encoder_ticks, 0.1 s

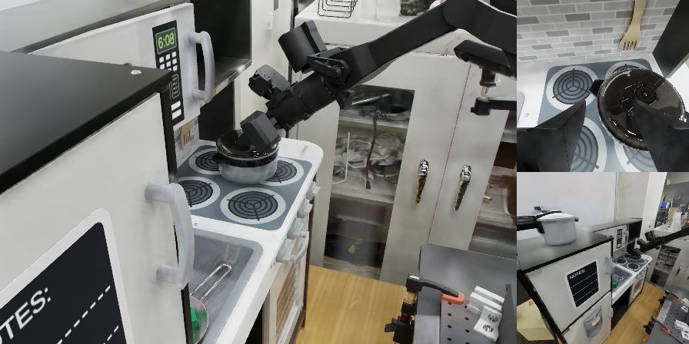R joints -25 118 83 -6 -15 -12, 523 -190 107, 77 -6 -64, -9 -100 -1, 49. Camera 237 537 477, 30 -81 -50, -94 -35 0
1768,3388,2992,1975,1876,1907,49

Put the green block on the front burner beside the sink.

1834,3358,2893,2051,1881,1915,49
